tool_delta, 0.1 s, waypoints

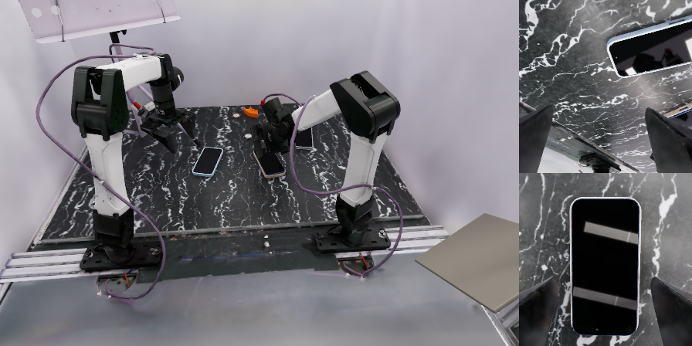R 37 660 857, -24 71 66, 95 2 31, 84. L -246 582 806, 0 100 -1, 49 0 87, 84. Camera 719, 0 66 75, 100 0 0

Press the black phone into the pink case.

R528498530500498497497 L500501500501500501501
